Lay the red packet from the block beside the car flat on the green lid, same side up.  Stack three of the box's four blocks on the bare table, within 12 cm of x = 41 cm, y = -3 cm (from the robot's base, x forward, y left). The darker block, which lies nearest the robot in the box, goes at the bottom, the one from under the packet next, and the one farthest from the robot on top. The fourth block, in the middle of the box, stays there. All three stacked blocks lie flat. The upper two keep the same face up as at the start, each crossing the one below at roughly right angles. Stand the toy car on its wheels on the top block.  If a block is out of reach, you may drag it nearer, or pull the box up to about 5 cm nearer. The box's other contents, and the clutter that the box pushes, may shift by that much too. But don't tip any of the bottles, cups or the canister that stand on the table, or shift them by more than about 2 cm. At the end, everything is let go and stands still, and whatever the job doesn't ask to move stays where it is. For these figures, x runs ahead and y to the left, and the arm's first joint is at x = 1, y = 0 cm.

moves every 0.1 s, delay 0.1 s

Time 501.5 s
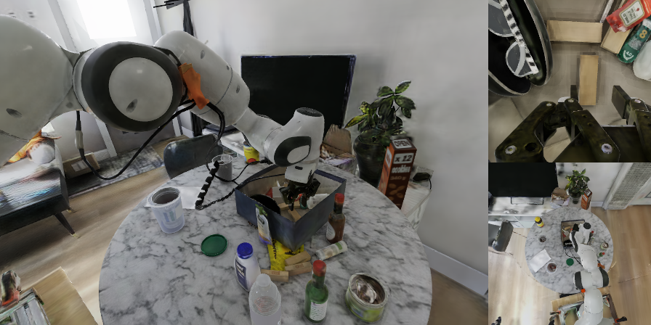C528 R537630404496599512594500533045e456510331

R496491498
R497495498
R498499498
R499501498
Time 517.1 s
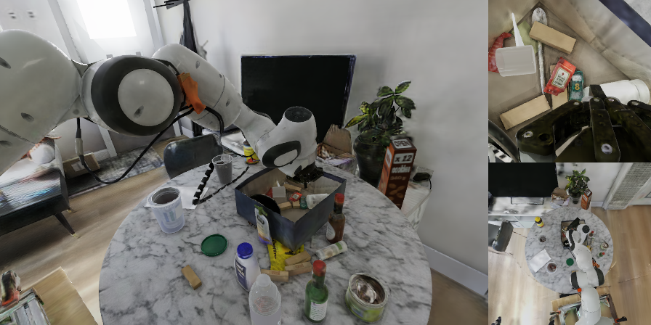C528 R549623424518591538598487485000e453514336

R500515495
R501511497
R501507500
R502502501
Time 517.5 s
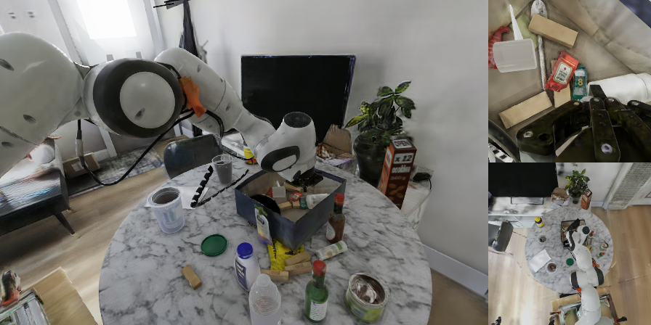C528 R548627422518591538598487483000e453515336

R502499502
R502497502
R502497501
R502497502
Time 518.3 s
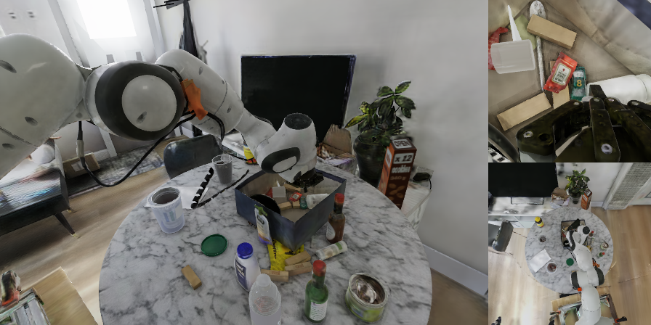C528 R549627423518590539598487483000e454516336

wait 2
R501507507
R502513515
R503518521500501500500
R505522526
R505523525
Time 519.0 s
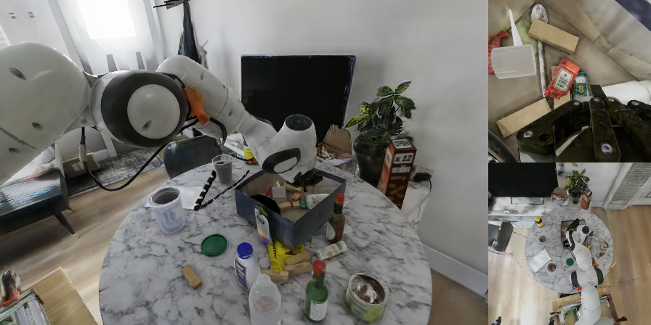C528 R549629426517590540598488484000e454520336

R505521523
R506519518
R506517514499502498500
R506515511
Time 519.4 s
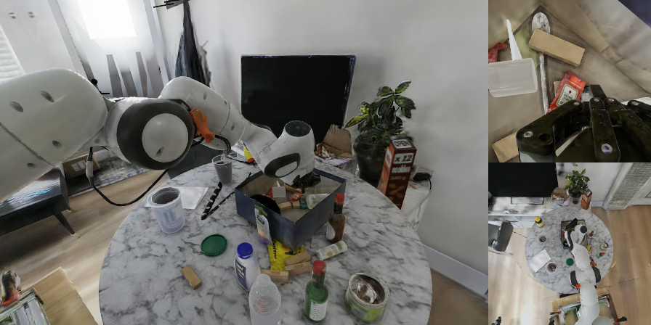C528 R549634432517590541598489484000e454530338

R504515508
R502514504497502499500
R500513502497502500500
R497509499496501500500
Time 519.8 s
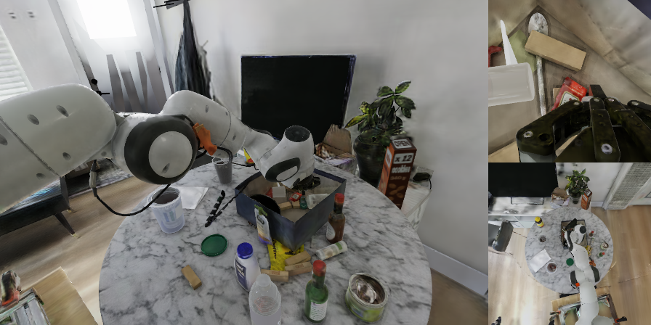C528 R550638433518589541598488484000e454536338

R495506497496501500500
R496504497496501500500
R497503497496501500500
R497503497496501500500
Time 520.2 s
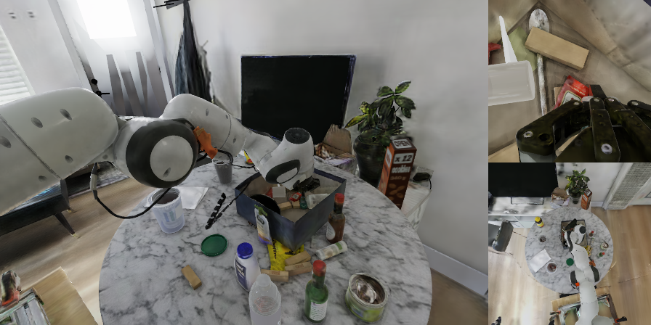C528 R549639433517590541598488484000e454537338

R497502497497502500500
R497502497497502500500
R497502497497502500500
R497502497497502500500
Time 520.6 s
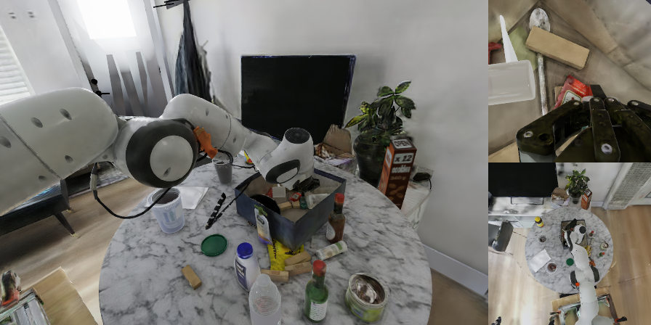C528 R549639433517590540598488484000e454537338

R497502498
R498501498
R499501498
R499500498
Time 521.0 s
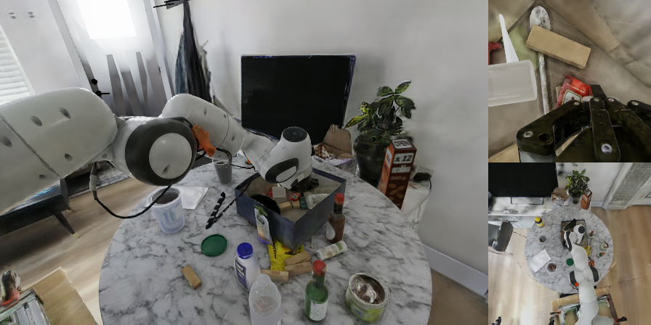C528 R549640433518591538598488483000e454537339

R500500498
R499500498
R499500498
hold
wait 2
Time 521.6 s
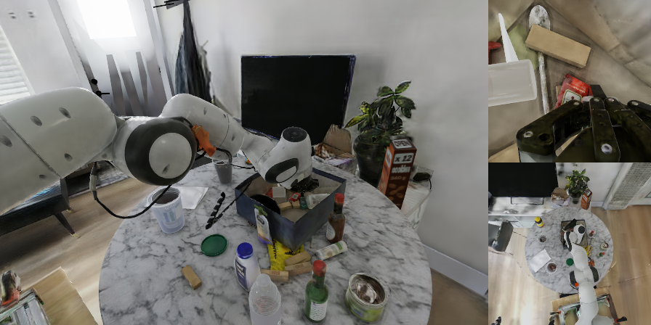C528 R549640433518591538598488483000e454537339

hold
hold
R501497501
R501497501
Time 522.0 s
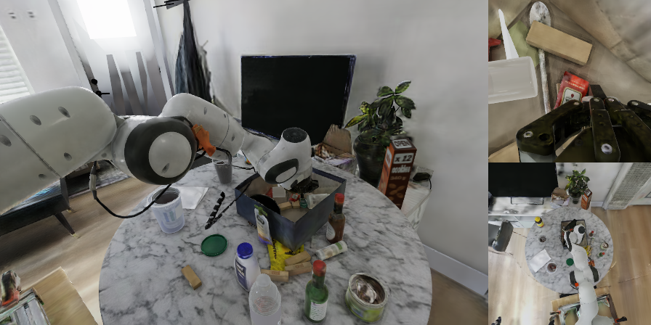C528 R548641432518591538598488483000e454537339

R501498501
hold
hold
hold
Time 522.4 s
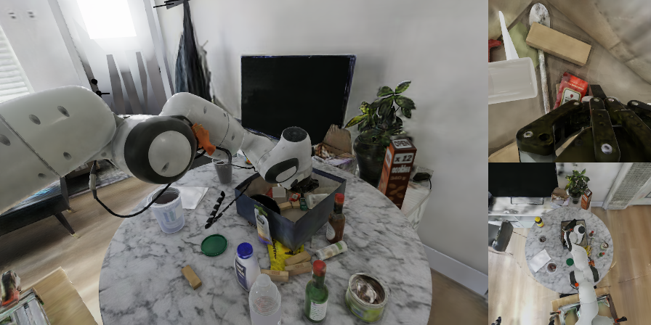C528 R548640432518591538598488483000e454536339

hold
R498499496
R495499490500499500500
R492499484500498500500
R490498480
R488497477501497500500
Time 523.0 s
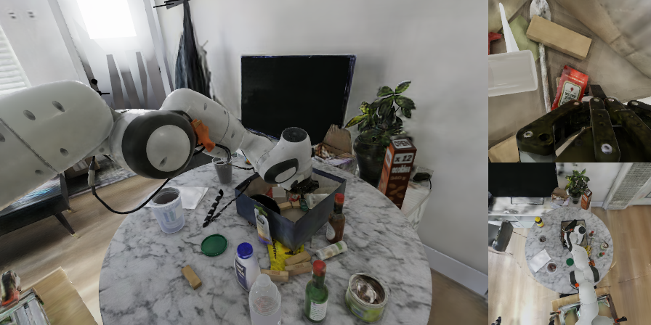C528 R548640430518591537598488483000e454533338

R486497474501497500500
R487497473
R488497474
R490497475
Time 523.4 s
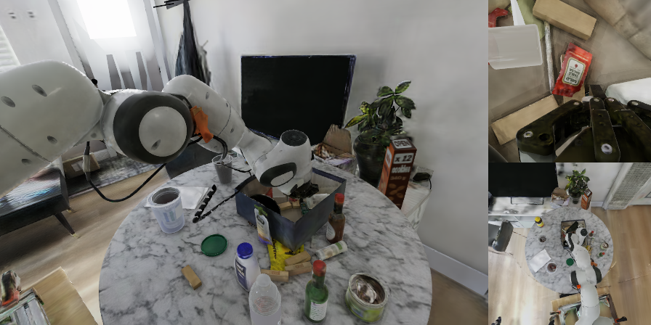C528 R545640423517591537598488486000e455525337

R492497476
R495498477
R498499478
R502500483502501499500
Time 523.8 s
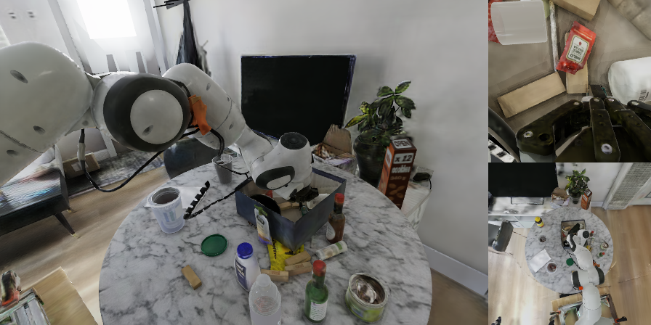C528 R544639417516591537598488486000e455519335

R506501487502502499500
R508502493502503499500
R509503498502503499500
R507498500502502499500
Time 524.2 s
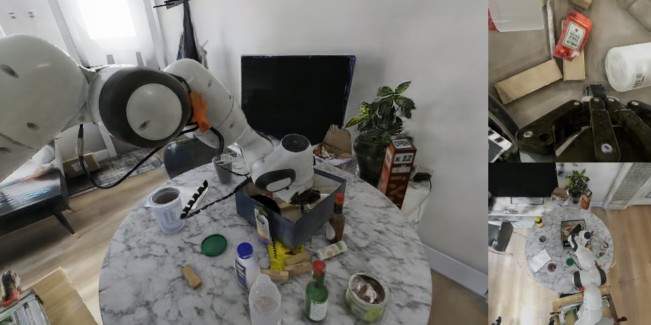C528 R544639413516591537598488485000e456516333

R506494501
R503487504501503501500
R501480506500505502500
R499475515497508507500
R498472523495511512500
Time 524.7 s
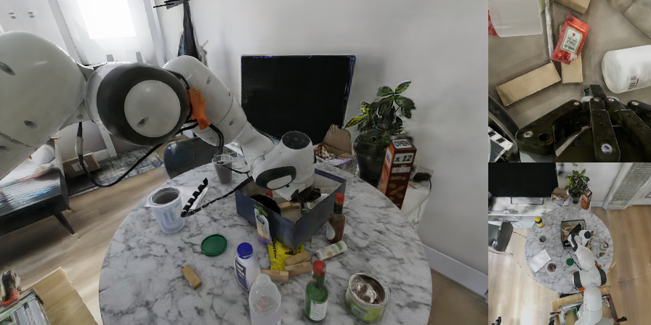C528 R544637414516592537598490484000e455515334

R500472533495509511540
R505475540497507508540
R507484540499503504540
R508494538501500501537
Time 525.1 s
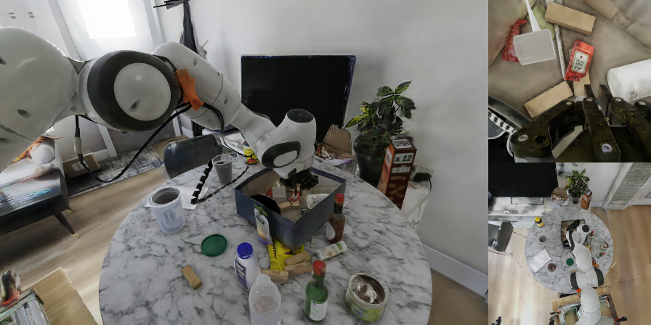C528 R541627421507595532597500477018e452514336

R505506526501498498527
R500513516501498497518
R500513511501498498508
R503510510501499497500
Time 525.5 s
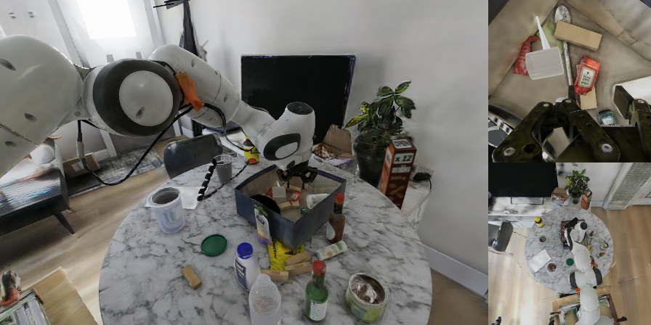C528 R540625426505595532598502479050e452516338

R506506509502499497500
R507505508502499497500
R507505508502499497500
R507505508502499497500
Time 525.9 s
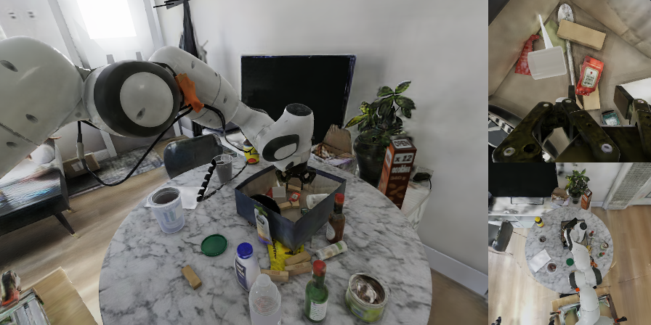C528 R539626427505595532598502479050e452517338

R507505508502500497500
R505504508
R504502506
R502501505
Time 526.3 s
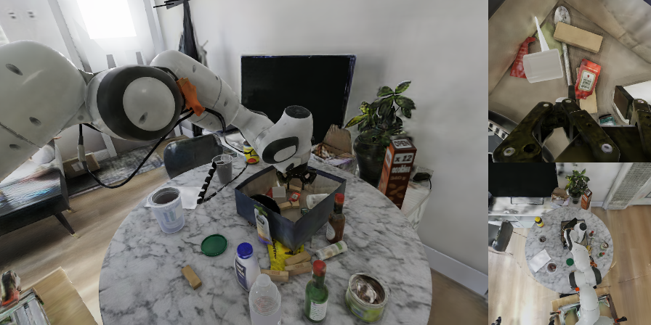C528 R540627428507594533598500480050e452518338

R501499503
R501498501
hold
hold
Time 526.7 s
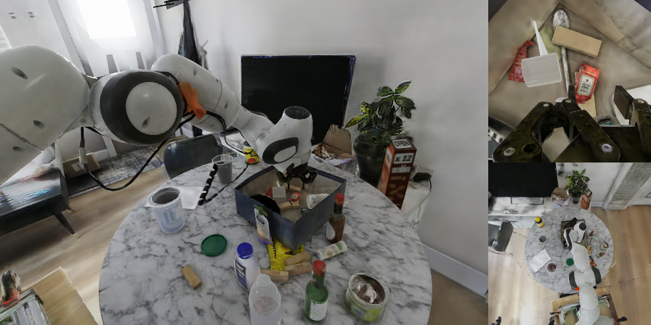C528 R541627429508594534598499480050e452519338

hold
R499500498
R499500498
R499500498
R499500498
R499500498
R499500498
R499500498
R498500499
R498500499
R498500499
R498508500
R497515501
R498521503
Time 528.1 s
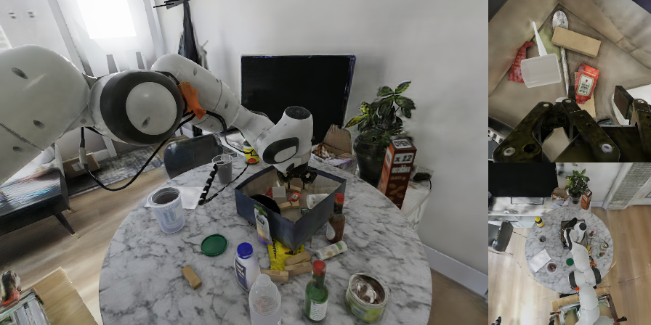C528 R541628429507594534598500479050e452520338

R499524505
R503521509
R506518511
R508516513503500498500
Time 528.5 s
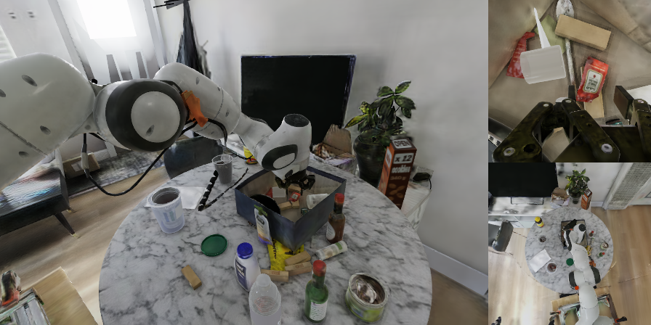C528 R539634428506595532598501480050e452523339

R508515513503501498500
R508514513503501498500
R508513512
R507511510
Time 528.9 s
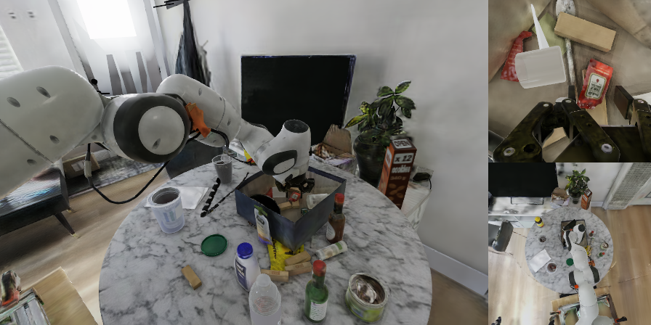C528 R539638429506594532598500480050e452528339

R505510508502501499500
R504506506
R502504504501501500500
R503501504
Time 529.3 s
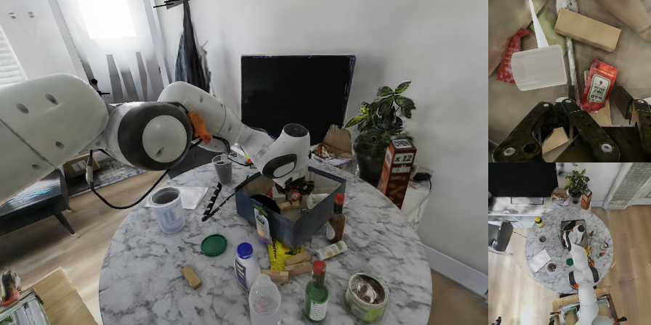C528 R539641430506594532598500481050e453531340

R503500505
R503500505
R503500505
R503500505
R503500505
R503500504
R502501503
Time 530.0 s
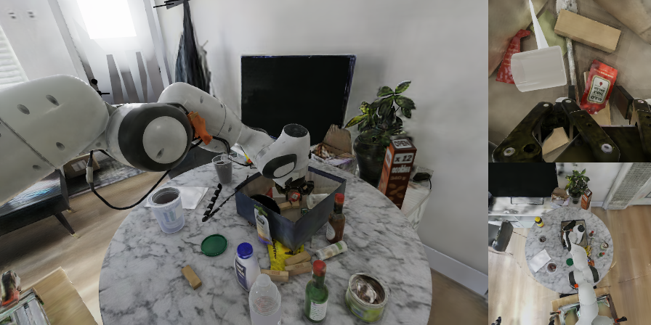C528 R539641430506594533598500481050e453532340

R502501502
hold
hold
hold
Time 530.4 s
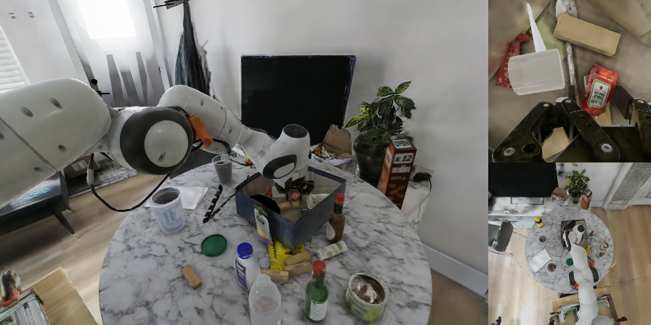C528 R540642431507594533598500480050e453533339

hold
hold
hold
hold
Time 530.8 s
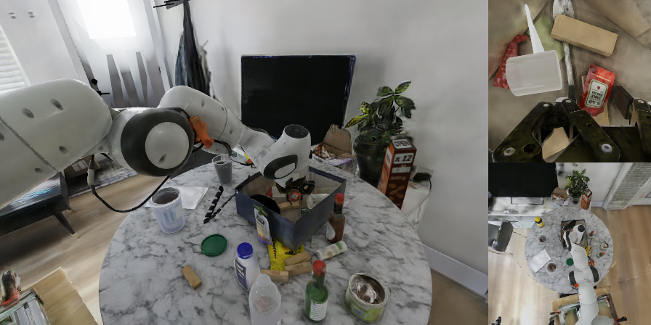C528 R540642431507594534598500480050e453533339

hold
hold
hold
R499499499500500500460
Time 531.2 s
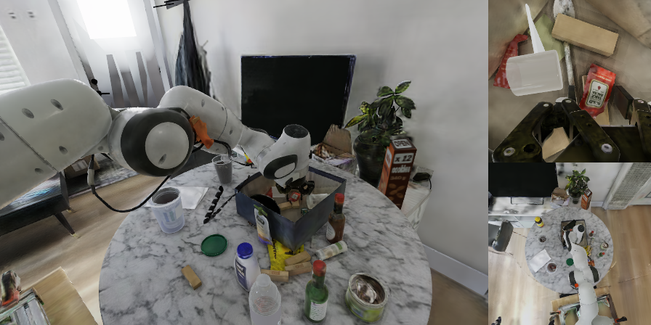C528 R540642431507594533598500480050e453533339

R499499499500500500460
R499499499500500500460
R499499499500500500463
R499500499500500500468
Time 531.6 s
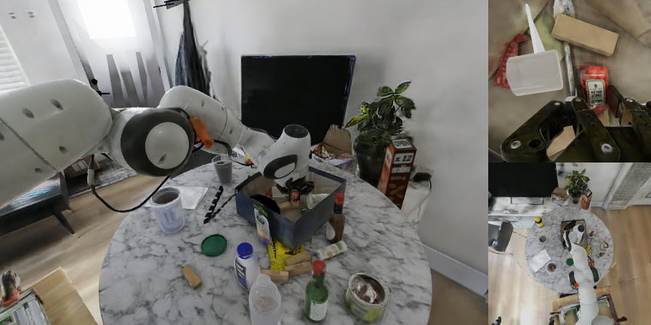C528 R540642431507594533598500480032e453533339

R499500499500500500469
R499500499500500500469
R499500499500500500470
R499500499500500500470
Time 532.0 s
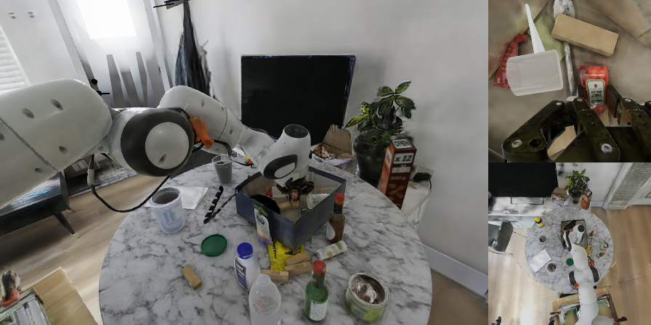C528 R540642431507594533598500480030e453533339

R499500499500500500470
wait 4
R497495497
R496490496
R489479490499500500490
R484469486498499501490
R468456472497499501490
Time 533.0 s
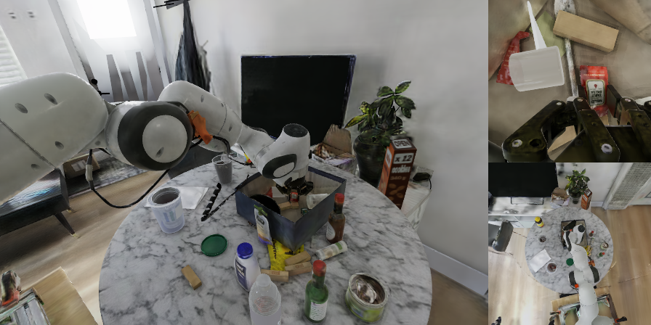C528 R539640430507594533598501479029e452528339

R464456470498498500490
R447447454497497500490
R452457459498498500490
R440450446498498499490
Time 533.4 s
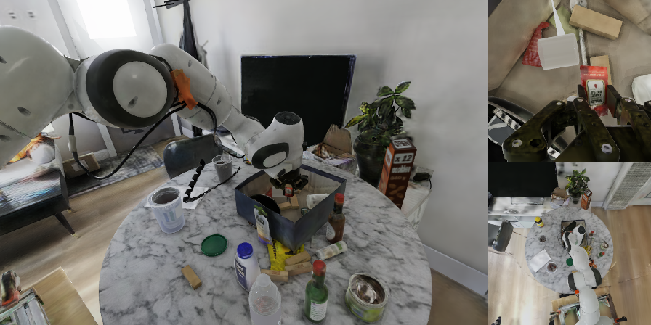C528 R532629423507595531598500480029e448510338

R446461449
R435449438499498497490
R449456450500498497490
R451453457502499496490
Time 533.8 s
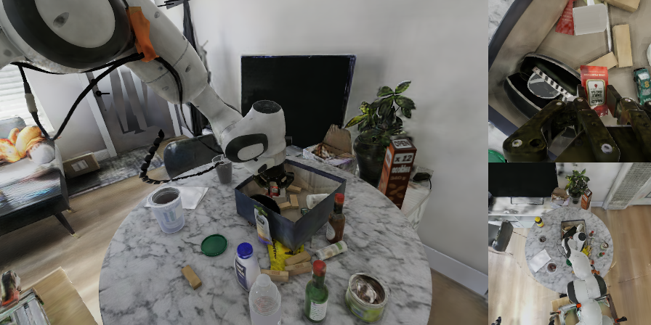C528 R516618410507595529598499481029e440489332

R455451464504500496490
R453455466504499495490
R449459466505499495490
R444469462504498495490
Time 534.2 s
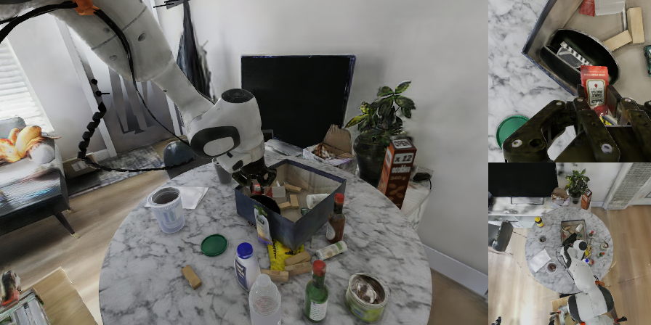C528 R501607399509595531598497482030e430473322

R442477459503497495490
R446494461502494494490
R453507466502491493490
R469523480502488493490
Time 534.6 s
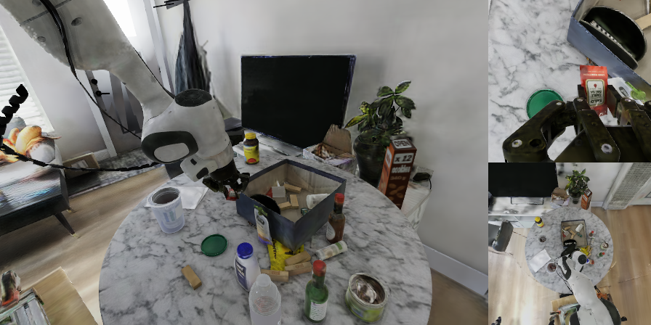C528 R482605388511594534599494486030e421464313

R485528493502488495490
R497534505502488496490
R503537513502490498490e537528525
R509550521501493498490e540540540
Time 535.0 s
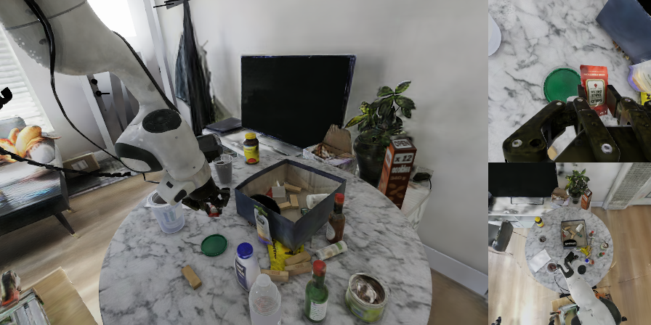C528 R470612379511593535599489499029e423464313

R514545525501496498490
R516560528499497497490
R511554521500509500490
R505548514502519504490
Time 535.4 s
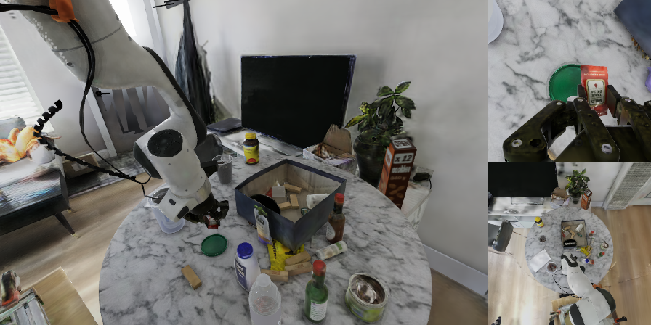C528 R468624380509594534599489503029e429471320

R500535509502521507490
R498523507503519509490
R505512510503514507490
R510506514504510504490
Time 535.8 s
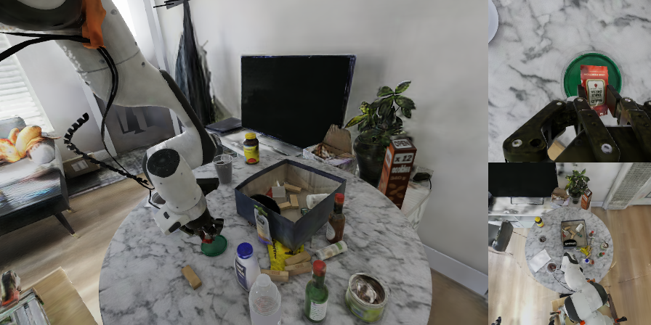C528 R462635377507595531599497487029e430477328

R515503514503507502490
R515502514503505500490
R514502515503504500490
R514502515503504500490
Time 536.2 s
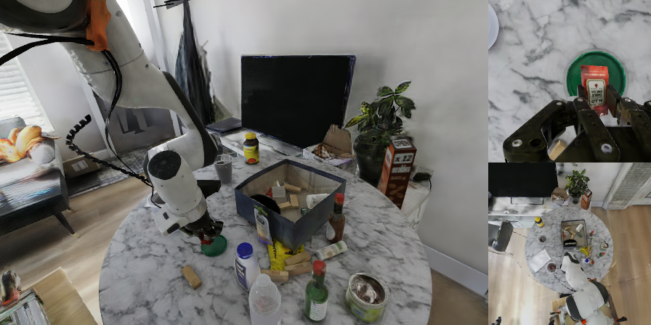C528 R462635377506595531599500483029e432478327

R513503514502503500490
R511504511
R507504506
R503504502
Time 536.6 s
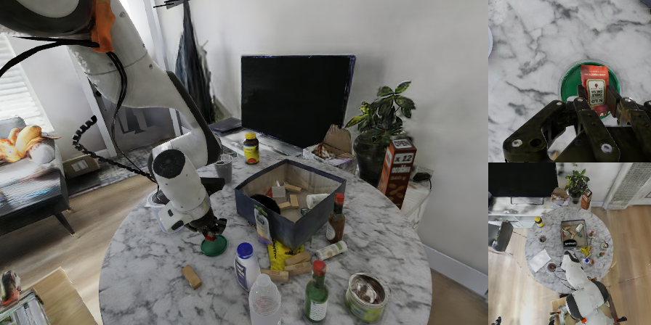C528 R465635380507594533598500480029e433479328

hold
R498499500
R498498500
R499497499
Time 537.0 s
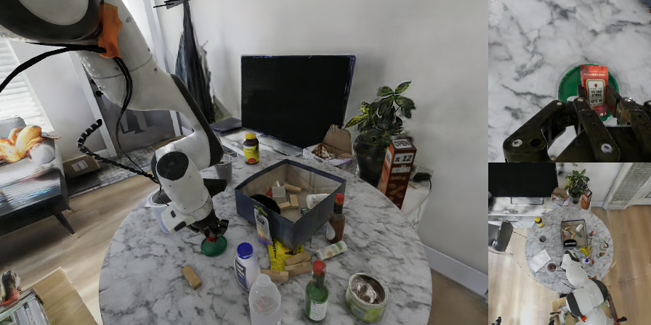C528 R465636381506594533598500480029e434480328

R500497498
R500497497
R500497498
R500497498
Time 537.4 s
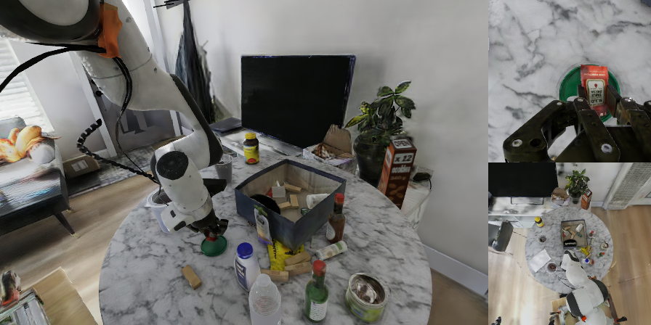C528 R465636381506594533598500480029e434480328

R500497499
R500497499
R500497500
R499503498
R499510497
R499515496
R498520497501499499490
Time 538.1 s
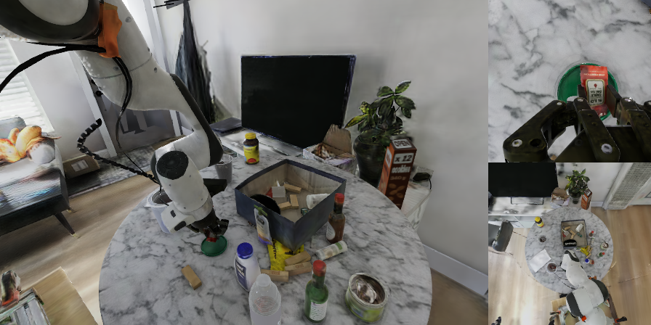C528 R466636380507594533598500479029e434480329

R497522499
R496522500
R497518501500498500490
R498514501
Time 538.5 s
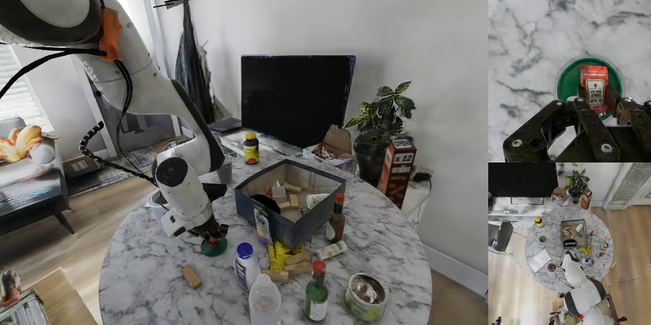C528 R465640379507594533598500479029e433482331

R500511503
R501509504
R501509504
R501509504
R501509504
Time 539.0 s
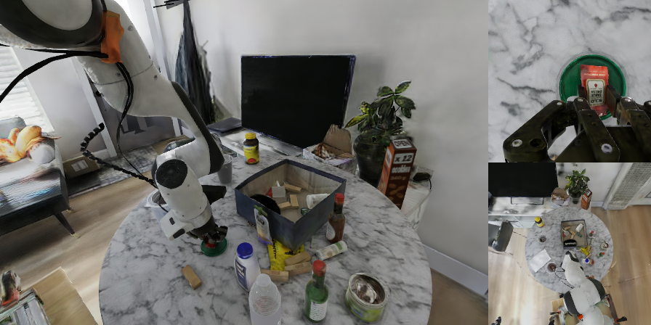C528 R464641379506594533598501479029e433482331

R502508503
R502507502
R501504502
hold
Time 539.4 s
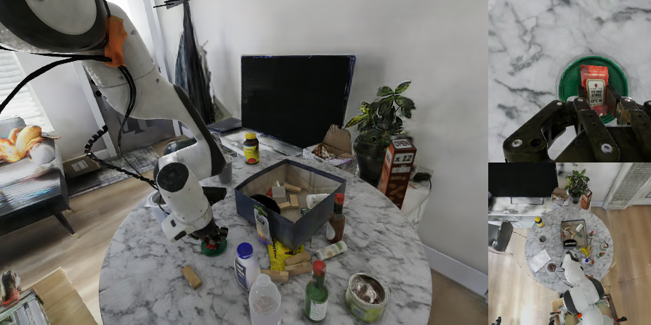C528 R465643379506594533598500480029e433484333

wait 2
R500498499
R500498499
R500498499
R500498499
R500498499
R500498499
R500498499
R500498499500501500514
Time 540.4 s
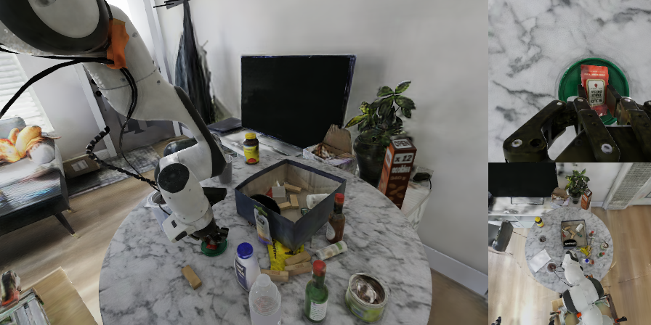C528 R465643380507594533598500480029e433484333

R500498499500501500514
R500498499500501500514
R500498499500500500507
R500498499
